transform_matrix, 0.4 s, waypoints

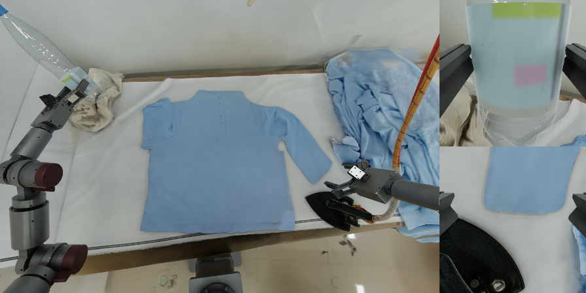R 316 -469 137, 30 0 -95, 62 -76 20, 83. L 716 447 197, 95 -14 -26, -3 -93 37, 71. Camera 268 -8 760, 29 -7 -95, -9 -99 5
right matrix: 0.725 0.617 0.305 0.316 0.649 -0.761 -0.004 -0.469 0.229 0.201 -0.952 0.137; gripper: 0.083
left matrix: 0.295 -0.034 0.955 0.716 0.345 -0.928 -0.139 0.447 0.891 0.370 -0.263 0.197; gripper: 0.071

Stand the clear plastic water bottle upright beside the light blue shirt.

right matrix: 0.725 0.617 0.306 0.316 0.649 -0.761 -0.004 -0.469 0.230 0.201 -0.952 0.137
left matrix: 0.175 -0.325 0.929 0.568 0.193 -0.914 -0.356 0.418 0.966 0.241 -0.097 0.174; gripper: 0.030
